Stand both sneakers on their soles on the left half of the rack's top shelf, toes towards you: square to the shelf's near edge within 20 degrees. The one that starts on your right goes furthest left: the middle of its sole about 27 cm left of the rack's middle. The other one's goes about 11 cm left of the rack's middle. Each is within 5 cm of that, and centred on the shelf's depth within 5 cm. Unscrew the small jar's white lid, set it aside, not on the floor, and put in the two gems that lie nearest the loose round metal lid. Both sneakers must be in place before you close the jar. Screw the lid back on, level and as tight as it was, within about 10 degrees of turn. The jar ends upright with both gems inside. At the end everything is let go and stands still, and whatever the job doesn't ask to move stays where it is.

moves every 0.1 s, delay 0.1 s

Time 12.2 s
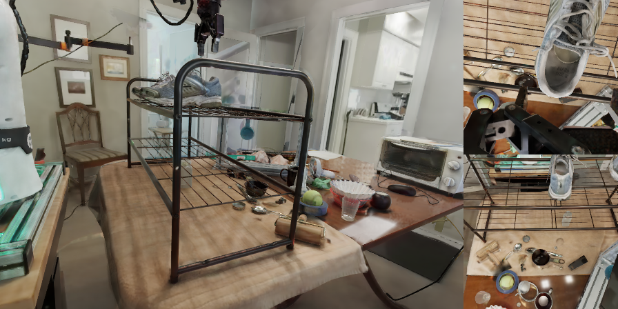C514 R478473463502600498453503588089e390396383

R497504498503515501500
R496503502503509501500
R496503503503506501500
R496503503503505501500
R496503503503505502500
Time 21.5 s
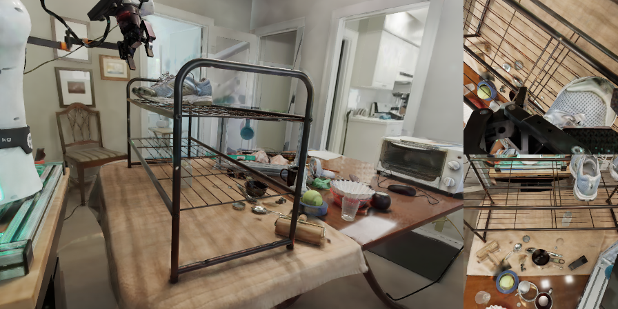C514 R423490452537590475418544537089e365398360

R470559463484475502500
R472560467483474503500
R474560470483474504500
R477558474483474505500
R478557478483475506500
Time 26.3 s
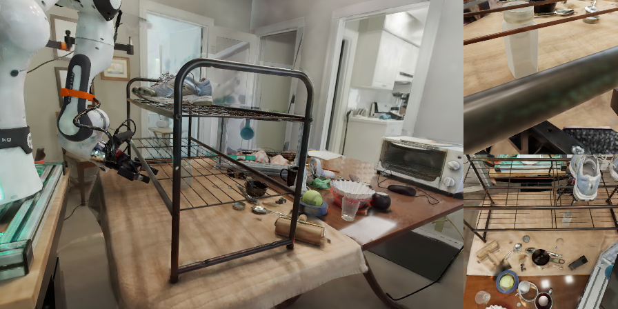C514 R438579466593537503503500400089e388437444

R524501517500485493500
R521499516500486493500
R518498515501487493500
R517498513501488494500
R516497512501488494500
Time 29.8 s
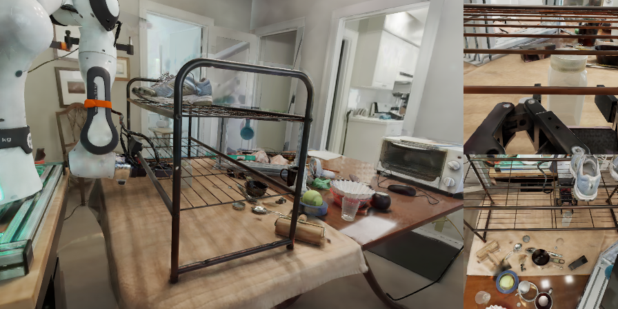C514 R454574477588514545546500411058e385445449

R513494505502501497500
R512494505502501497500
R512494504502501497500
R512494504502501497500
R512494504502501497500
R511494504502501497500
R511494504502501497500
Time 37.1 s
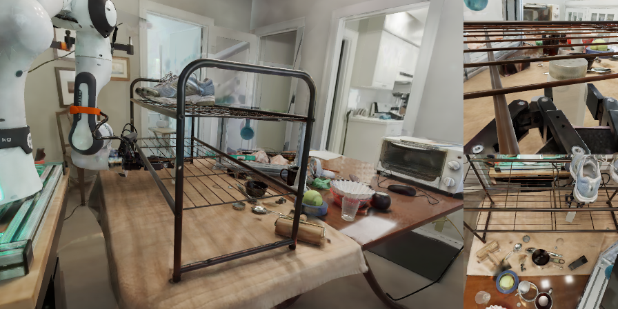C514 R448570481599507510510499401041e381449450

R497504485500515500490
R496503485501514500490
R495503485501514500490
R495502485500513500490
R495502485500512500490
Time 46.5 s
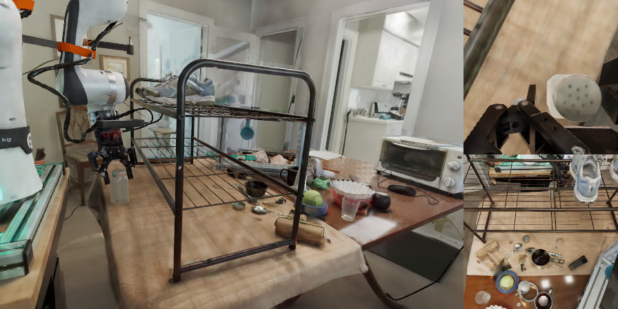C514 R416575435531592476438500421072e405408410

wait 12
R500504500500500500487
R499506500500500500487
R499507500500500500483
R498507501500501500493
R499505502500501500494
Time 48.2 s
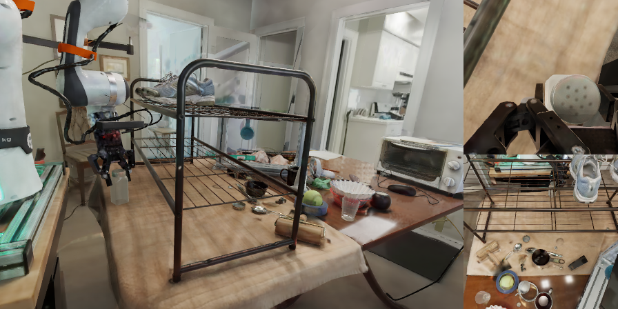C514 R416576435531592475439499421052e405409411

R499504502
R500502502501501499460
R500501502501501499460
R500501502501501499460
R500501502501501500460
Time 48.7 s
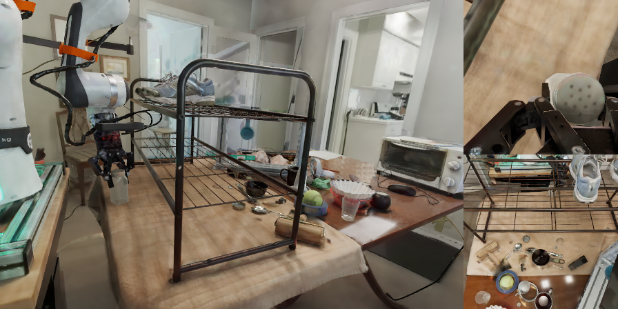C514 R415577435531592475439499421046e406410412

R500501502500501500460
R500501502500501500460
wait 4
R499494501499501499490
R497487500499502497490
R492479497496502494490
R487470493494502491490
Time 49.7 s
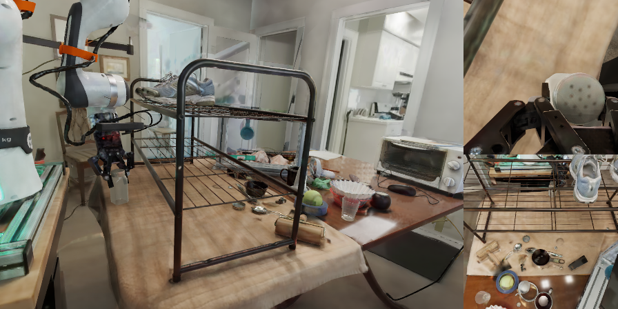C514 R415577435531591474437500422046e404409412

R485461490492502489490
R485456486491501488490
R489449484492500491490
R493444483493500493490
R498441483494500495490
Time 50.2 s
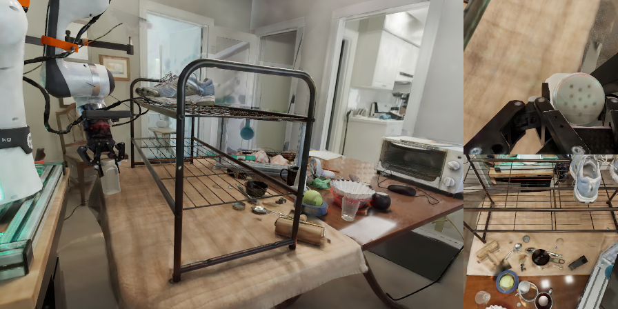C514 R407566435538586466433500425046e394404407

R501440483495500495490
R503448483496499496490
R503456484497499497490
R503469484497498498490
R503480484497498498490
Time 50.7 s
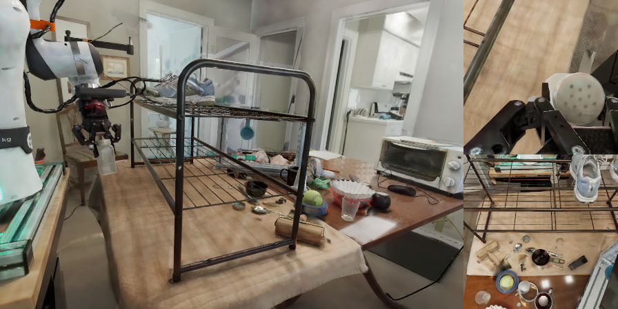C514 R406551434541584464432502427046e382398393

R503487485496498499490
R502491485496499500490
R501492486496499500490
R501492487496499500490
R502492490497499500490
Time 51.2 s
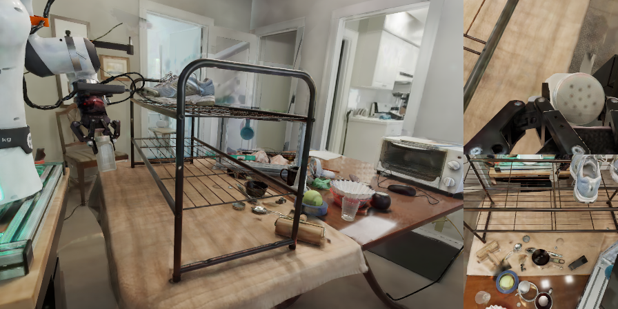C514 R406550432541583463432501426046e378397389

R502493494
R502496497
R502498499
hold
hold
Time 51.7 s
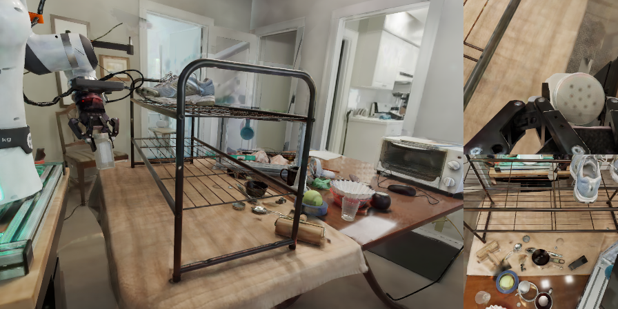C514 R407548430542582462433500425046e376396386

R500502501
R500502501
R499502501
R499502501
R499502501
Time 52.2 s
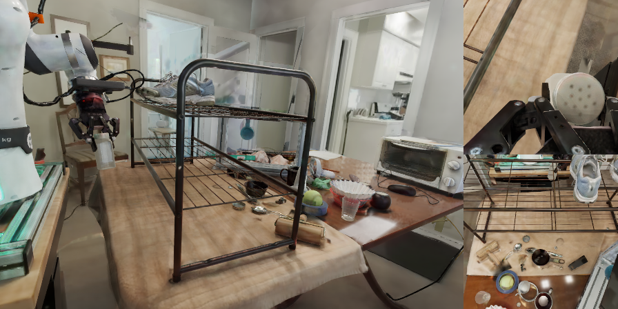C514 R407548430542582462433500426046e376396386

R499502501
R499502501
R499502502
R499502502
R499501502
R500501502
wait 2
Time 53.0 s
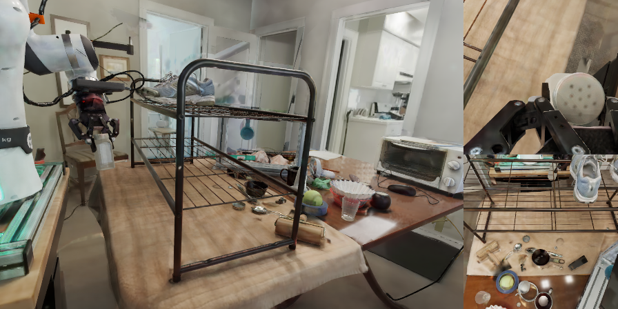C514 R407548430541583462433499426046e376396385

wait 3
R507486498499502497490
R513471495497504494490
R520450490495508492490
R524434487494511491490
R524426486495514493490
R522423485497516496490
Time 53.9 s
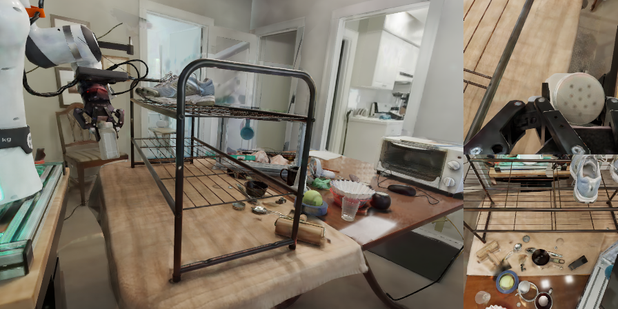C514 R413534428544576452425501433046e372396379

R521424485499520500490
R521424485500524502490
R523426487502528505490
R525427490504530507490
R528434495506531508490
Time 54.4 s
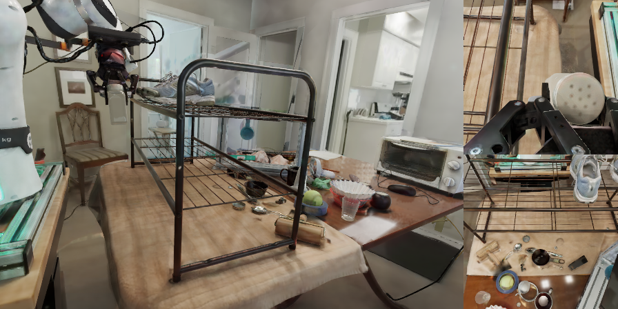C514 R423507424528576441409501459046e366397368

R530440498507532508490
R534447503508533507490
R538452507509534506490
R546458512509536504490
R553463517508539503490
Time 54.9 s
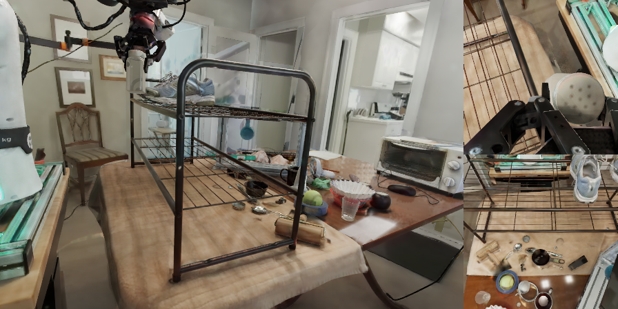C514 R438487423500584446400499498046e370396370

R560470521506540501490
R566475524505541500490
R569481527504541500490
R571485528504541499490
R573489528503541499490
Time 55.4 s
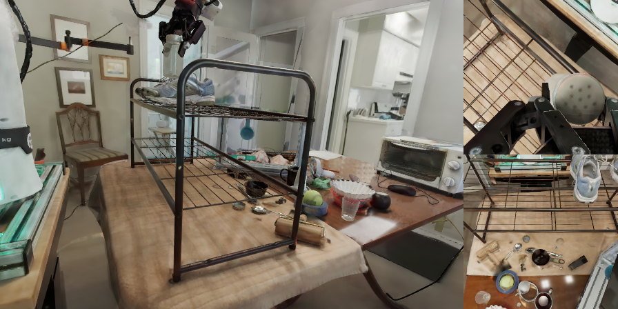C514 R466477429479591463413500550046e389397381

R574492528503540498490
R574496528502539498490
R575498528502538498490
R574504527502538498490
R574509527502537498490
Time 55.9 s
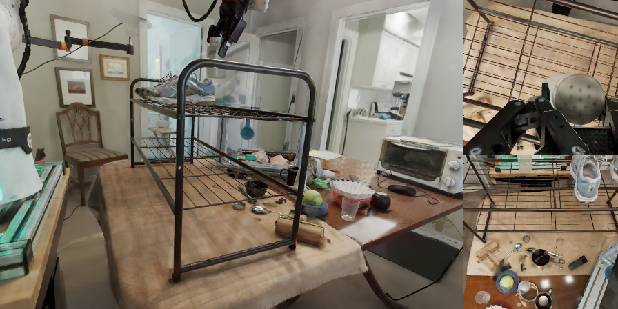C514 R492477436472594480442500581046e410403390

R572516525502536499490
R570522525502536499490
R565530522501534500490
R560536521501532500490
R555543519500530500490
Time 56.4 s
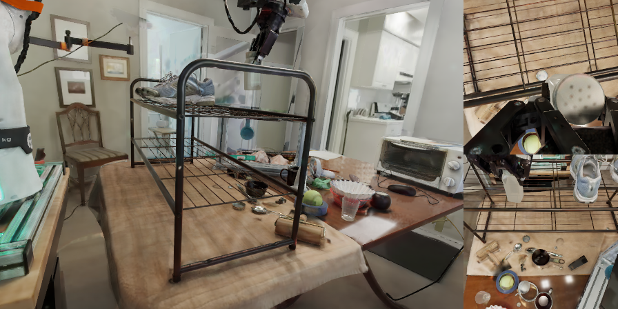C514 R516486441469595496481497598046e429417395

R551548517500529500490
R547556514500528501490
R545562511500528501490
R541569508499528502490
R537573506499527503490
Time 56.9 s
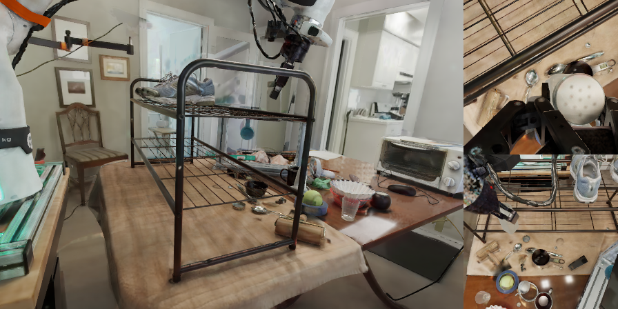C514 R533507443468594508515496599046e443432397

R532576505499526503490
R528577504499526503490
R524576502499525503490
R520575501499524503490
R517571500499523503490
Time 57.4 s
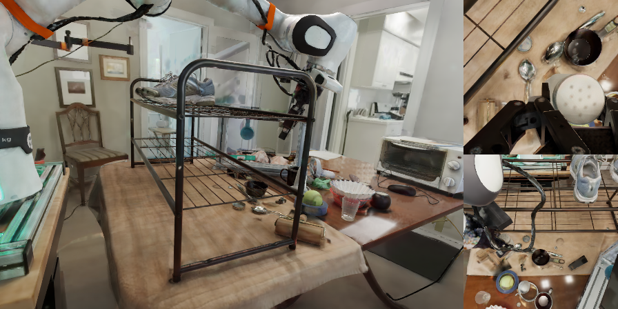C514 R543537441468593519544497590046e452448396

R514568499499522503490
R511561499499520503490
R509555499499518503490
R507546501499513502490
R505539503499509501490
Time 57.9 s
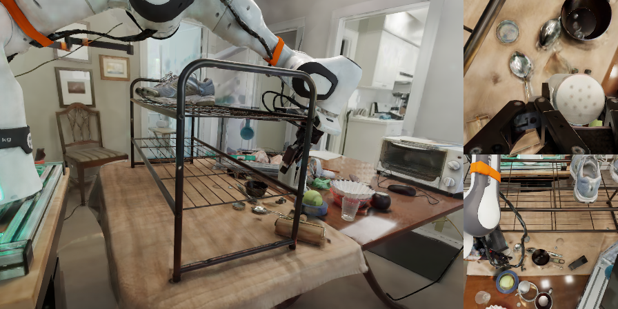C514 R546561438469591526563499578046e456460395

R504532506499506501490
R502528507499504501490
R502518508499504500490
R502511508499503500490
R502504508499503500490
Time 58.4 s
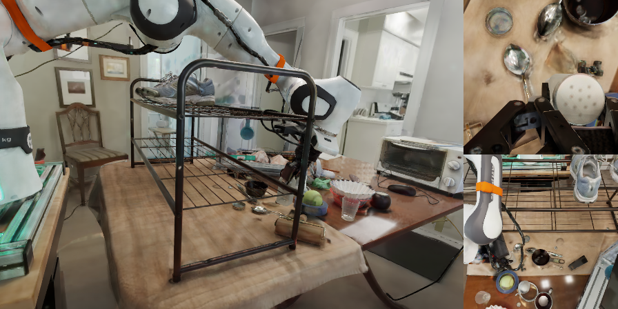C514 R547571438470591527565499576046e458466394

R501501508
R500501507
R499502507
R499502506
R499502505
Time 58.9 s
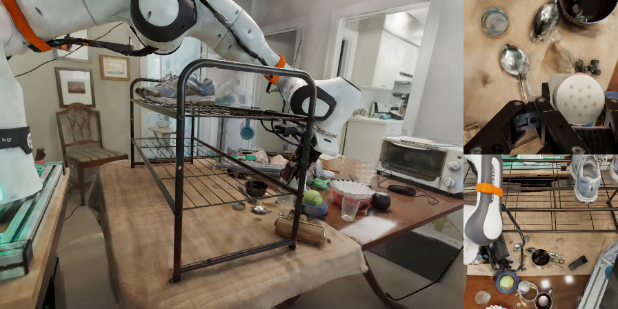C514 R547571439470591528567499574046e458467395

R499502503
hold
R501500498
R501500497
R501499498
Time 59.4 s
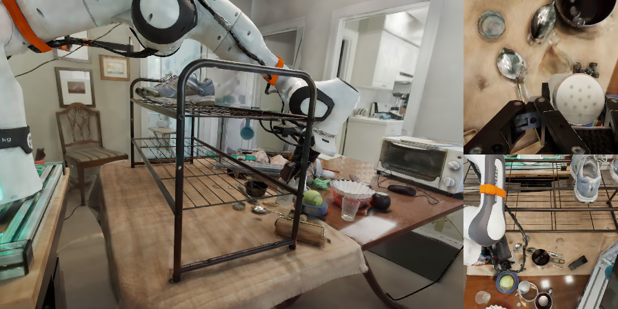C514 R547571440470592527567500574046e458468396

hold
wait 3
R499506500
R499512500
R500515499
R501516500
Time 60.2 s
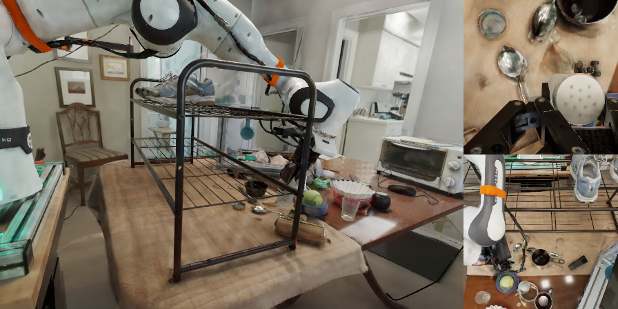C514 R547574440470592527567501574046e458469396

R502513500
R503510500
R504506500
R504503500
R503501499
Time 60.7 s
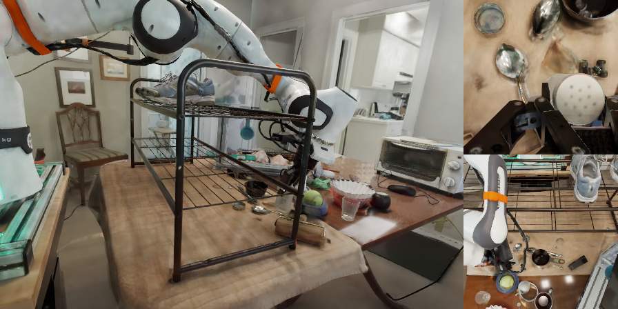C514 R547577440470592526567501574046e458472396

R503500499
R502500499
R502500499
R502500499
R502500499
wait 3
R500500500500500500524
R500500501500500500524
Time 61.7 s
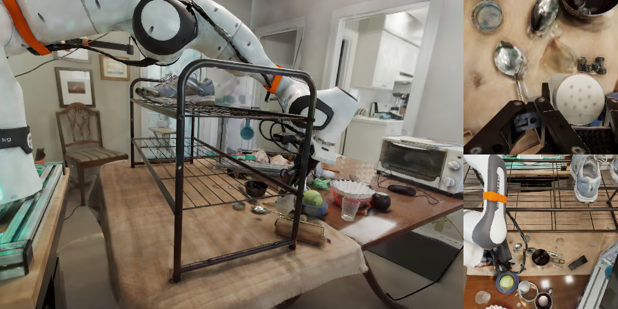C514 R547577439470592527567500574046e458473395

R500500501500500500524
R499500501500500500517
R499501500500500500508
R498501500
R498501500
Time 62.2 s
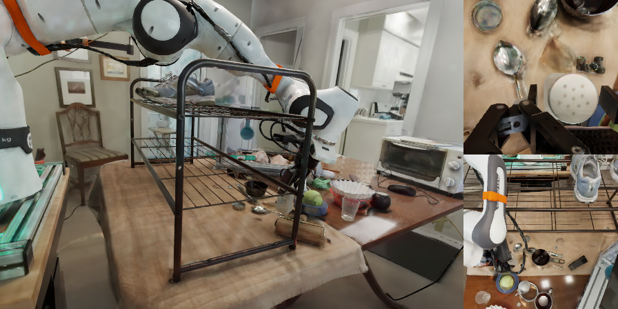C514 R548577439471592527567500574070e458473395

R498501500
R498501500
R498501500
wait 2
R499492501499500500500
R500484500498502498500
R500481500493506495500
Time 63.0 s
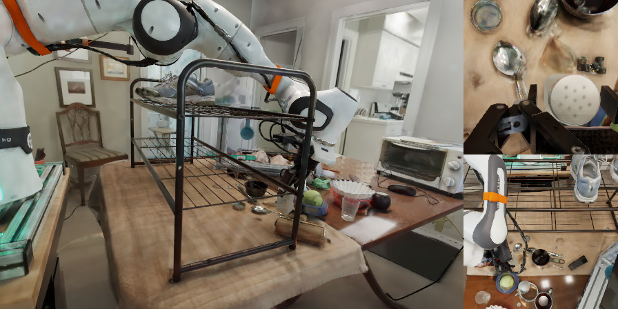C514 R549576440473592527568499573070e457469397

R498479499488511492500
R495479498484514490500
R492480494481515489500
R490480491480516489500
R490480488479516488500
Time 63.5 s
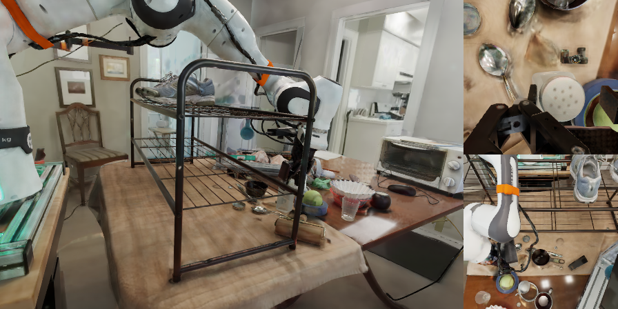C514 R551572442488598517578499562070e453458403

R491481487481514490500
R492483487484513491500
R494487488489509494500
R496490488493505497500
R498492488495503498500
